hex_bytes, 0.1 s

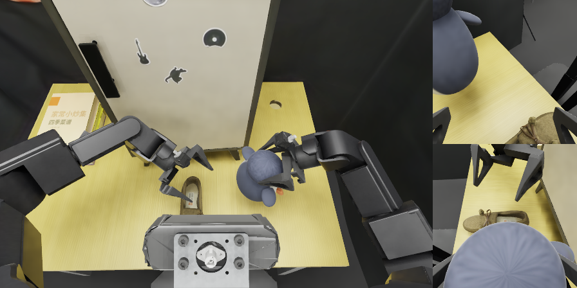R 117 563 278, -83 56 2, 3 0 100, 81. L -42 628 262, 76 51 -41, -52 9 -85, 98. Camera 886, 1 85 52, 100 -1 0

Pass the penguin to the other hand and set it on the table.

80080080080080080097486C7CD7E88A687678C013
